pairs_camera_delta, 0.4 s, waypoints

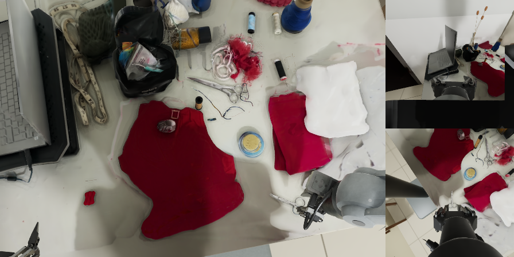R 257 175 1136, -16 19 97, 39 -89 24, 34. L -365 196 990, 6 -62 78, 100 8 -1, 89. Camera 1215, 0 -26 -97

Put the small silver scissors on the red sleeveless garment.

R: position x=-16 y=+9 z=+60 rotation rx=+0.4 ry=+0.0 rz=+0.0 grip=-8
